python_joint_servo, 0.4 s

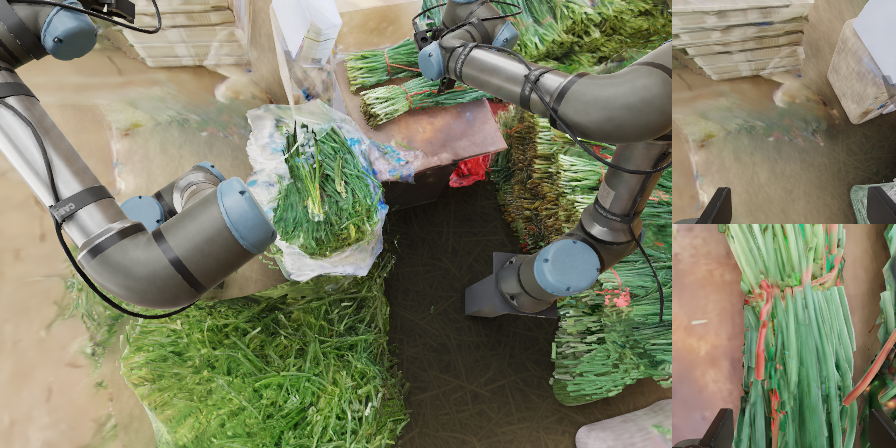R joints -52 -114 -96 -60 91 -72, 559 -201 93, -2 2 -100, 94 34 -1, 87. L joints -45 -53 -110 -86 73 40, 366 536 430, 47 2 -88, 2 -100 -1, 87. Camera -248 19 1099, 32 2 -95, 10 -99 1
right.servo_j([-0.905, -1.997, -1.682, -1.053, 1.583, -1.256])
right.gripper.move(0.087)
left.servo_j([-0.791, -0.926, -1.918, -1.501, 1.275, 0.698])
left.gripper.move(0.087)

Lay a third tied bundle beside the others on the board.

right.servo_j([-0.939, -1.832, -1.669, -1.228, 1.582, -1.289])
